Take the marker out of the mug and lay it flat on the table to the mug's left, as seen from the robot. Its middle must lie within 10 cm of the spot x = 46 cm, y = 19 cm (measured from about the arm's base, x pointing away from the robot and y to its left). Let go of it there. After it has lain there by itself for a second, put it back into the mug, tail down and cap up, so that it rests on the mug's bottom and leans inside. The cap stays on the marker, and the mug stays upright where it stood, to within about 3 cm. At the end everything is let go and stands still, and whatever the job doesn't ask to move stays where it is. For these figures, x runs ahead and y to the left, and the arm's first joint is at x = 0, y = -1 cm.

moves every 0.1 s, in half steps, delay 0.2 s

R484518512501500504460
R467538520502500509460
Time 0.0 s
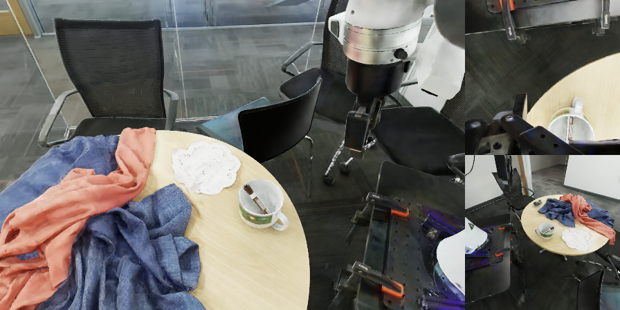C545 R558589348522598502447513416088e652490305

R451558532502500511460
R446570542502502511470
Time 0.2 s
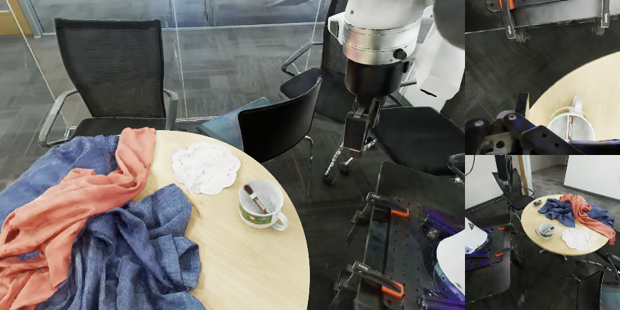C545 R557590348520598502447513416080e651490305

R443576547502502511479
R458556540502502509488
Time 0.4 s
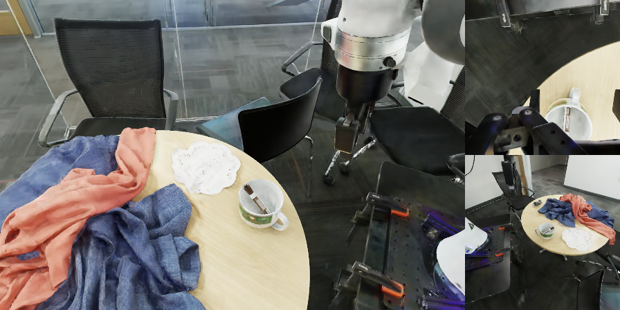C545 R554594349517599503447512416062e648489306

R458556540502500509500
R455556542504500510500
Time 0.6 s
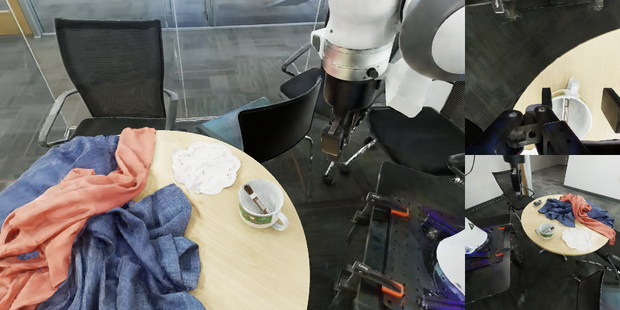C545 R549599352514599503446510416047e643487309

R447564546505498514500
R460552540504498510500
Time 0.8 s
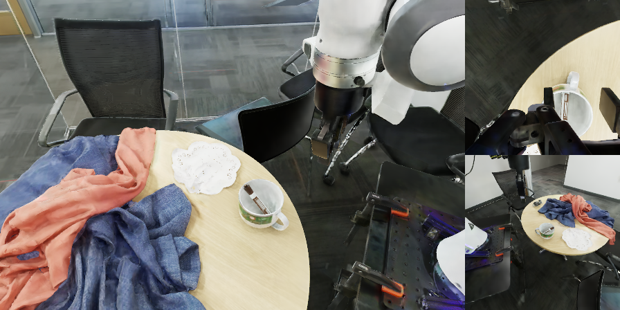C545 R546603354512599503445509417045e639486311

R460558540504498510500
R456562541504498510500
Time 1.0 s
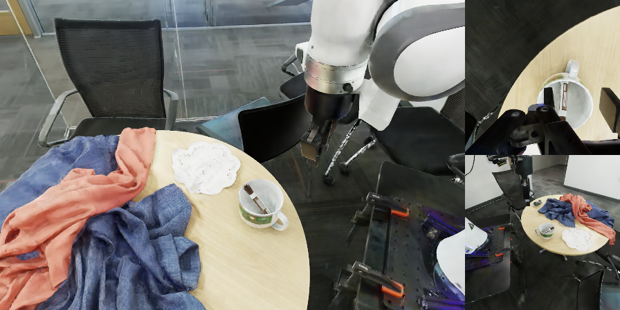C545 R542607357508600504445508417045e635485313

R450570546503498513500
R462558538504498510500
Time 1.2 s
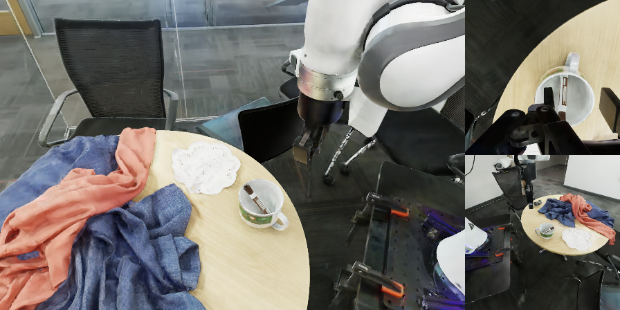C545 R539612359505600505445507417045e630485315

R462564538502498509500
R459566538504496510500
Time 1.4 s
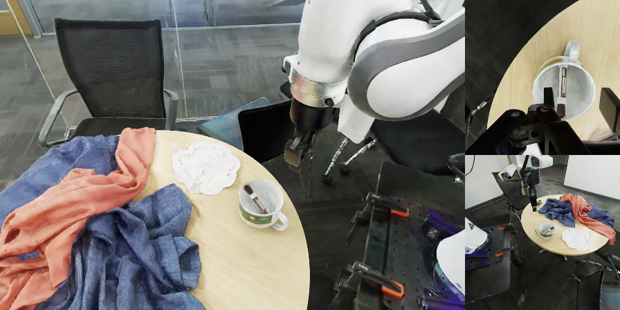C545 R536616361502600505444505417045e625485318

R452574542503496513500
R461560537502496509500
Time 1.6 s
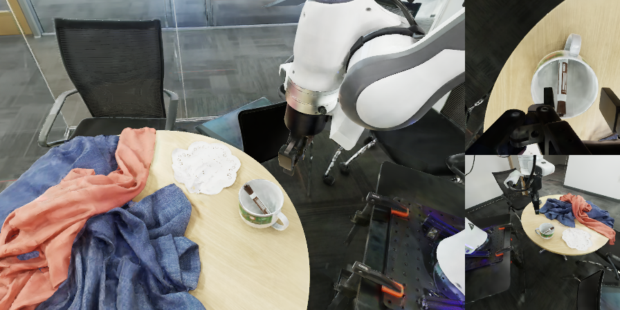C545 R533621363499600506444504417045e620485321

R463560537502496509500
R464556534502496509500
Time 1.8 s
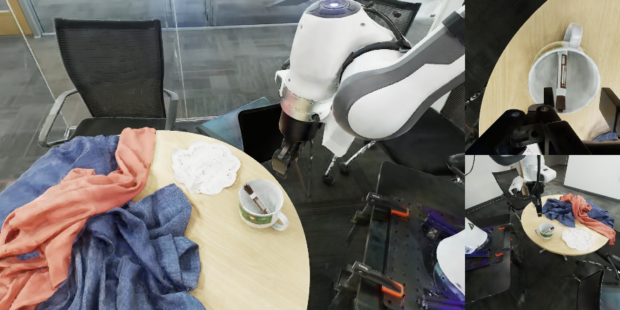C545 R531626364496600507444503417045e615486324

R465552533504496507500
R469548532504496507500
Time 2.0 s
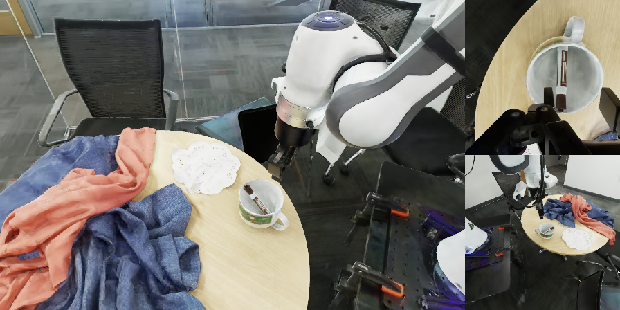C545 R528630366494600507444502417045e610487327

R472542529502498506500
R479530524
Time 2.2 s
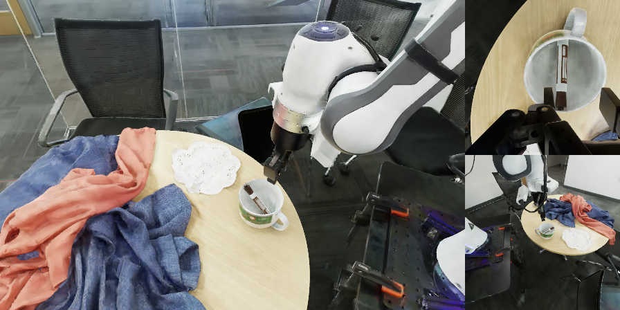C545 R526634367492599507445501417045e606488329

R482524521
R483518520504498505500
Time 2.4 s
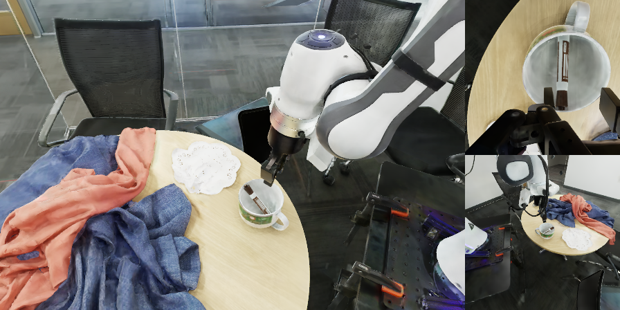C545 R525637368490599507445501417045e603489331

R483516520504498505500
R486516517
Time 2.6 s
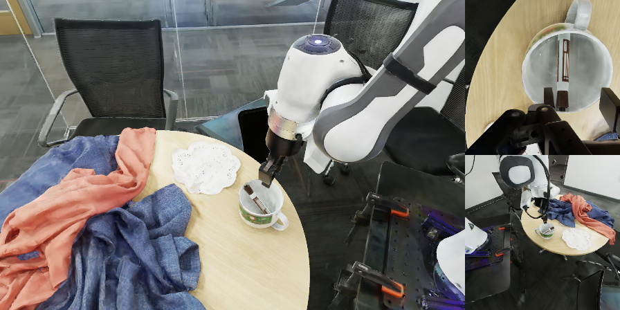C545 R524639369490599507445500417045e600490333

R486518517
R485518516501500504500
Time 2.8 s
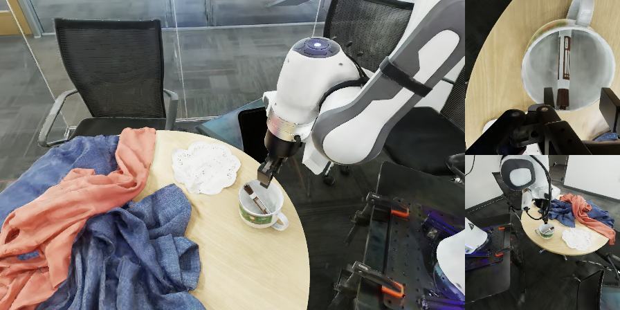C545 R523640370489599508445500416045e599491334

R486512515
R491508514
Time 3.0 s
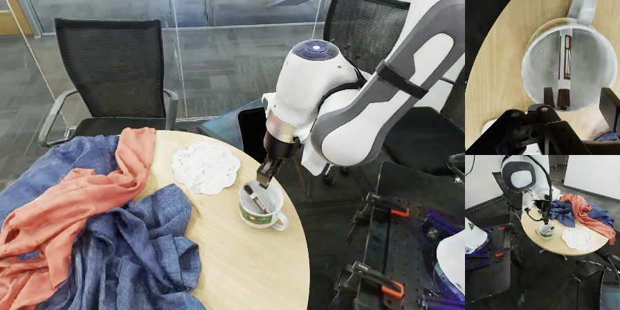C545 R523642370489599508446500416045e598492334

R492502512
R494500511
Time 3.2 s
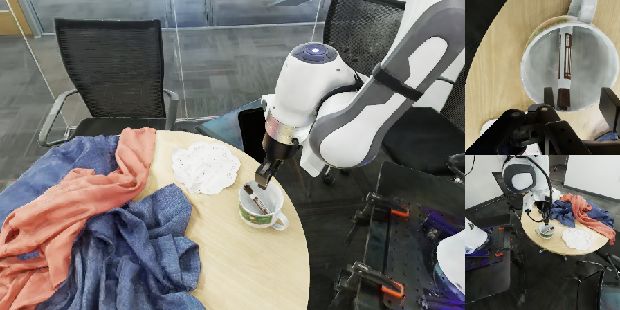C545 R522643370488599508445500416045e597492335

R494498511
R494498511
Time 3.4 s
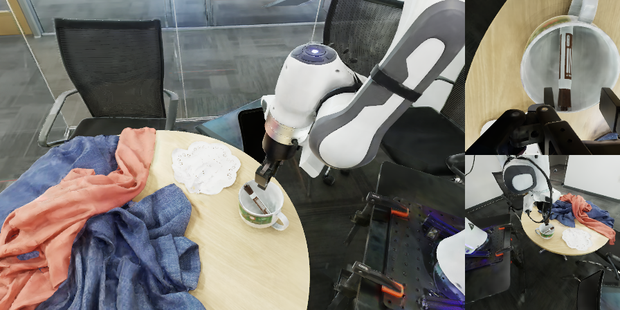C545 R522643371488599508445500416045e596493335

R494498508
R497500505
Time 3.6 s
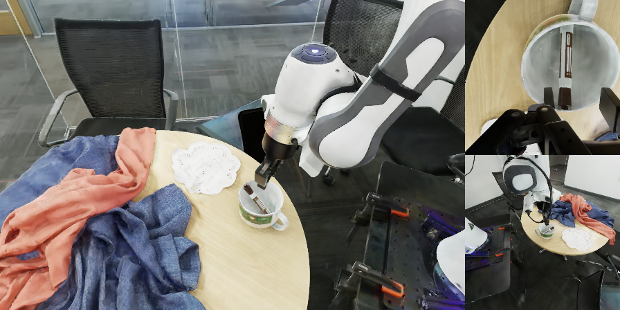C545 R522643371488599508445500416045e596493335

hold
hold
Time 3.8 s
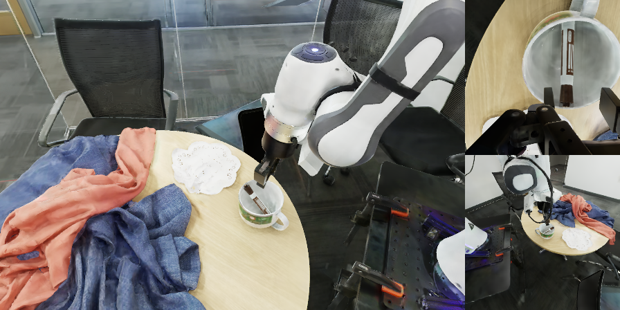C545 R522643372487599508445500417045e596493336

hold
hold
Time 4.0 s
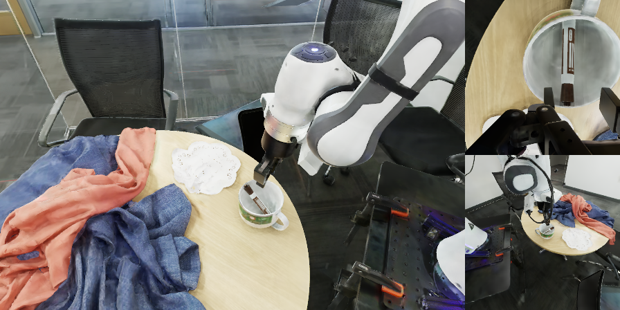C545 R522643372487599508445500416045e596493336

hold
R496518498503502503500
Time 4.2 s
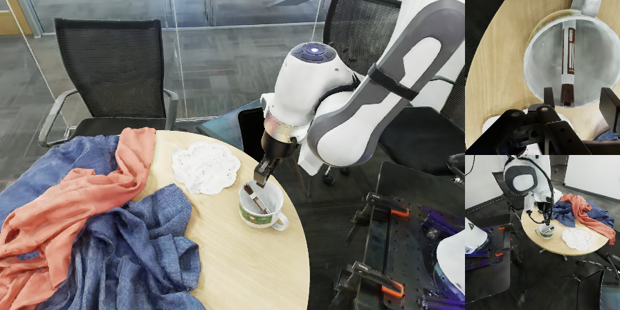C545 R522643372487599508445500416045e596493336

R493538498504506505500
R493568498505512506500
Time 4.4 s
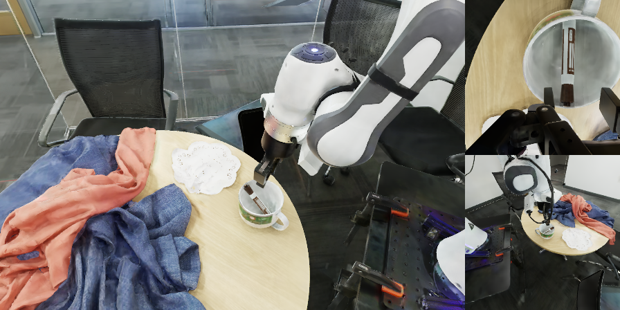C545 R522643372487599508445500416045e596493336

R493586498505514506500
R495572497504512505500
